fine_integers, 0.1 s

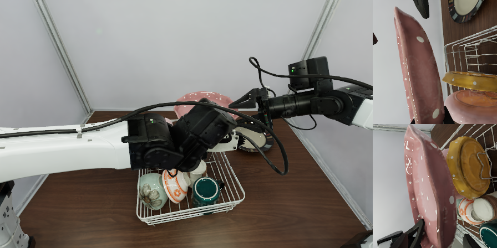R 304 -138 296, 28 87 -40, -11 -38 -92, 57. L 269 -36 278, 88 -23 -41, -39 9 -91, 16. Camera -87 5 582, 77 0 -63, 0 -100 0
30450,-13768,29634,-19664,2982,-2066,5681,26851,-3610,27820,-13467,17292,-11321,1631

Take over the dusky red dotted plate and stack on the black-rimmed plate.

31513,-12779,28439,-19735,3387,-2181,5842,26851,-3610,27820,-13467,17292,-11321,0
